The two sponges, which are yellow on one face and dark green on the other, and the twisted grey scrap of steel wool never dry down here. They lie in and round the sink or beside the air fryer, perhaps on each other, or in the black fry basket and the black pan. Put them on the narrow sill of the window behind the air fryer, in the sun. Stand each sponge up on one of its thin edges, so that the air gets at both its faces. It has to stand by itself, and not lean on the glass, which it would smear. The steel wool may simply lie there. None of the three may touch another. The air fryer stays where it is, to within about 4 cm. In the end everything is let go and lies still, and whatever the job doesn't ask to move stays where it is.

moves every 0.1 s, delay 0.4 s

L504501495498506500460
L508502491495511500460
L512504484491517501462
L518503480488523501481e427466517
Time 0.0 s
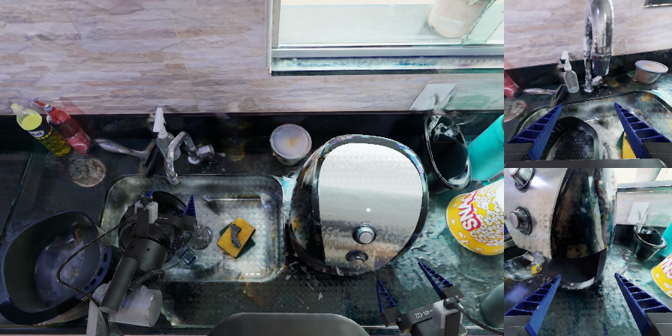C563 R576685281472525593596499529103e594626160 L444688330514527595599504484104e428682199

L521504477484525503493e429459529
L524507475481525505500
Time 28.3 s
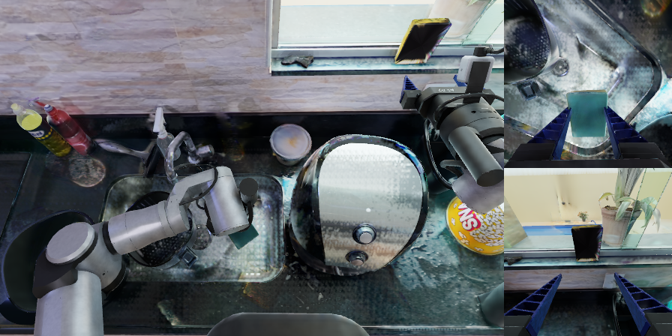C563 R592631372501526597600500499102e618608243 L483705318498597523581488557060e423639279

R465487474509476498500 L513440513489494479490e492475502
R464489470509473494500 L510443513488492478490e492477501
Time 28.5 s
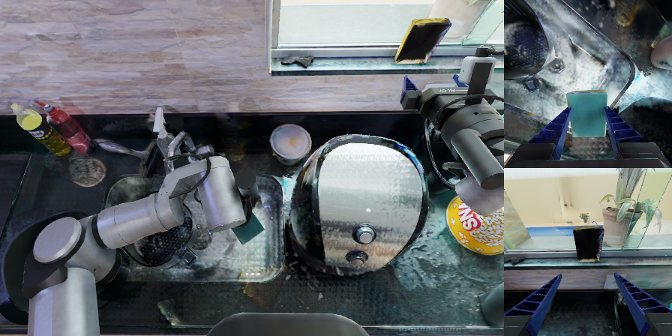C563 R589630370495522597600503505102e618607240 L488692318507597522581481556060e422634280

R466489467507473493500 L507445515487491477490
R470489466507473492500 L506447513486492476490
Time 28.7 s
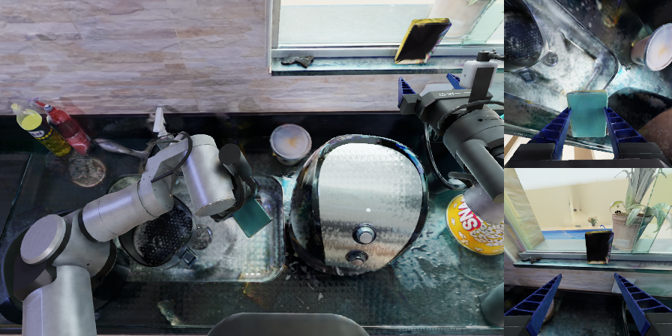C563 R583626366481516597598504519102e620605236 L491679319520597516576474559060e421629281

R470490466507473493500 L503448513485491476490
R469493466507474494500 L502448512485491475490
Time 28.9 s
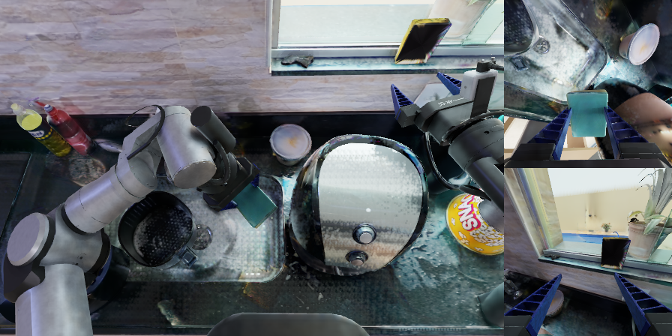C563 R574623360461510592592498539102e620602232 L494667321535593509568468566060e419625281

R467490466508474497500 L502449511486492475490
R464490465509474499500 L503450510486492474490
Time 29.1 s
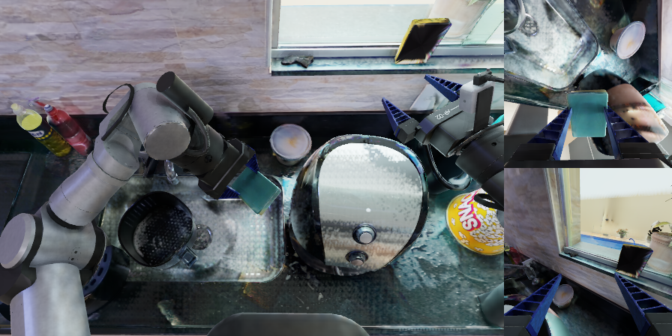C563 R567620352444508582582490557102e620599230 L495656324551586501559465573060e419623281

R462490465510476501500 L510452508487493474490
R459491464511477501500 L516453506489493474490e498509498
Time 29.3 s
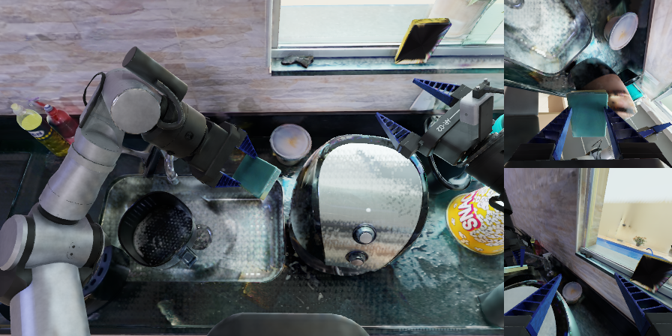C563 R561618345429507570568483571102e620599230 L496645326566575496547463580060e418622281

R462494467510480500500 L532469500495496481490e502514499
R466494470509482500500 L542487496501498488490
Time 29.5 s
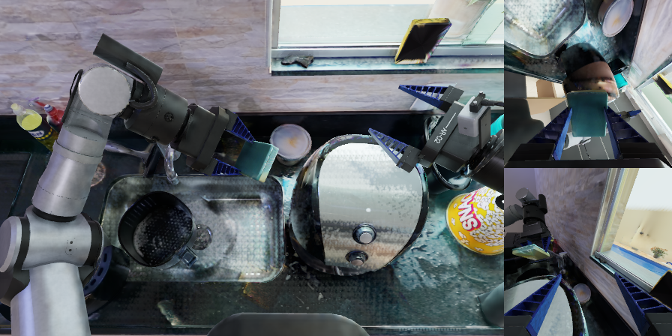C563 R553617337417504555553477582102e620602232 L496634327579561492536464586060e418623281

R475496478506487500500 L538497493503501494490
R483497485504492500500 L526503495503501499490
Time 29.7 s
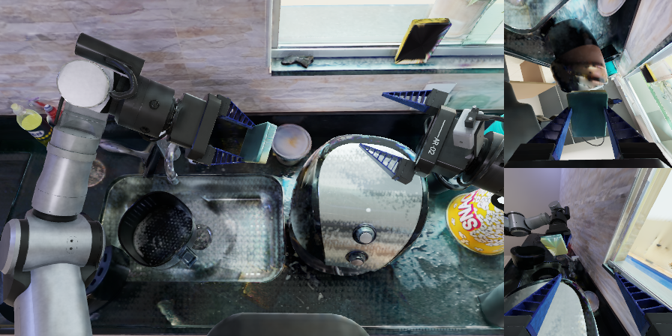C563 R545615329408500540538470588102e620606234 L500624329590543492524466591060e418625280

R491499492502496500500 L514503498
R495500496 L505500498
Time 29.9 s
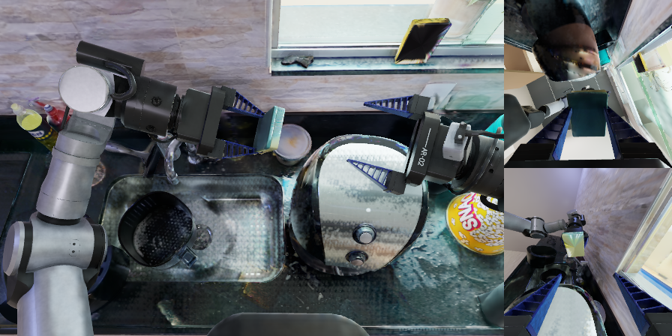C563 R537615323404498528526464590102e620610237 L509621328594535494519464591060e419628280

R498500498
R498500498
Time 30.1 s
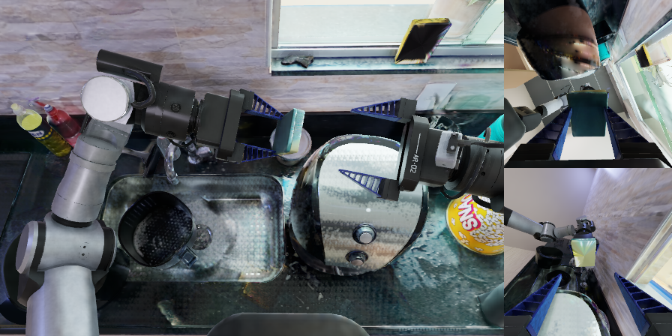C563 R534614320403498523522461590102e620611238 L514622328594534494519462591060e421630281

R498500498
R498500498
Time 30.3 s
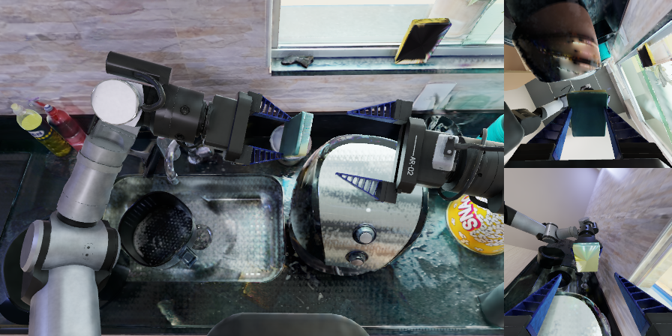C563 R534614320402498522521461590102e619612239 L515622327594534494520462590060e422630281

R498500498
hold
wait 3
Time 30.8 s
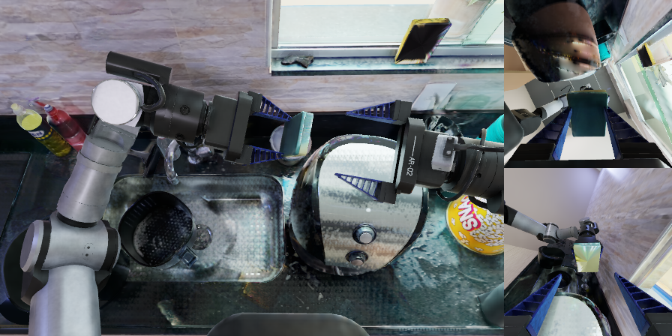C563 R533614319402498521520461590102e619612239 L515622327594534494520461590060e422630281

R491499502
R482498504
